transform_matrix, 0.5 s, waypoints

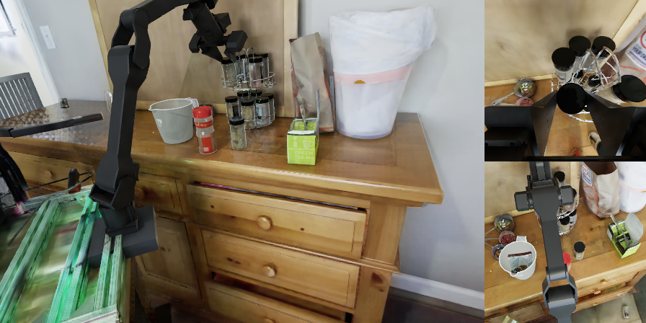R 385 320 231, 49 40 -78, 63 -77 0, 40. Camera 134 -593 347, 25 85 -46, 94 -32 -9
matrix: 0.603 0.633 0.485 0.385 0.491 -0.774 0.400 0.320 0.629 -0.003 -0.777 0.231; gripper: 0.040

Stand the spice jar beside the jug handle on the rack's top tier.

matrix: 0.602 0.633 0.486 0.385 0.490 -0.774 0.401 0.320 0.631 -0.003 -0.776 0.229; gripper: 0.055
